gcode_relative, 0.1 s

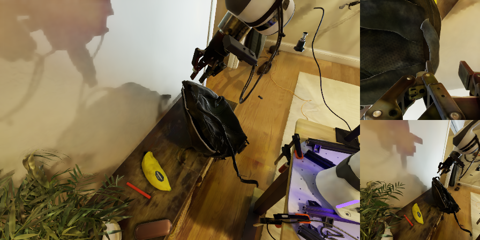R 562 -72 402, 39 38 -84, 59 60 55, 39. Camera 369 430 782, 31 -58 -76, -88 -47 0

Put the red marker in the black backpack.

G91 G1 X0.5 Y0.0 Z-0.2 A-0.1 B-0.2 C0.0 S39.6
